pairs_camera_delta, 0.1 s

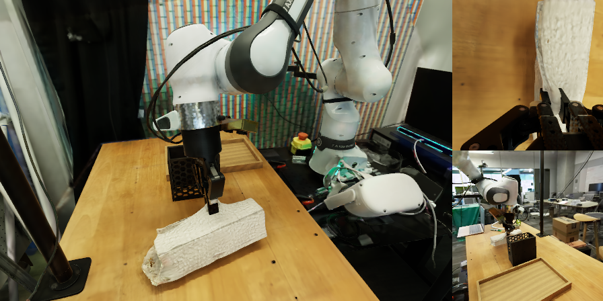R -30 118 489, 13 97 21, 41 15 -90, 10. Camera 434, 0 -88 -48

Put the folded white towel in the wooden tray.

position x=+1 y=-5 z=-4 rotation rx=+0.3 ry=+0.3 rz=+0.0 grip=-10
